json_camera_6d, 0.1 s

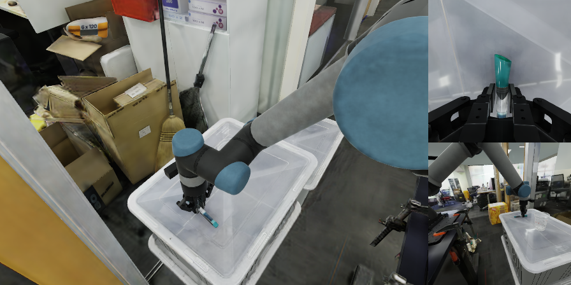R -50 202 785, 5 71 70, 74 -50 46, 18. Camera 713, -5 -71 -70
{"arm": {"position": [-0.050, 0.202, 0.785], "rotation": [-0.674, -0.494, 0.550, 0.738, -0.495, 0.459], "gripper": 0.018}}

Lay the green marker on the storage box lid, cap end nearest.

{"arm": {"position": [-0.050, 0.189, 0.773], "rotation": [-0.673, -0.494, 0.550, 0.738, -0.495, 0.458], "gripper": 0.000}}
